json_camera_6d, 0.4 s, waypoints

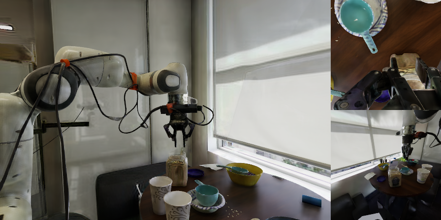R 65 150 808, 6 100 5, -98 5 19, 33. Camera 424, -1 -100 -6
{"arm": {"position": [0.065, 0.150, 0.808], "rotation": [-0.183, 0.059, -0.981, -0.981, 0.049, 0.186], "gripper": 0.033}}

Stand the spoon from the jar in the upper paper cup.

{"arm": {"position": [0.073, 0.141, 0.872], "rotation": [0.081, -0.014, -0.997, -0.997, 0.014, -0.081], "gripper": 0.034}}
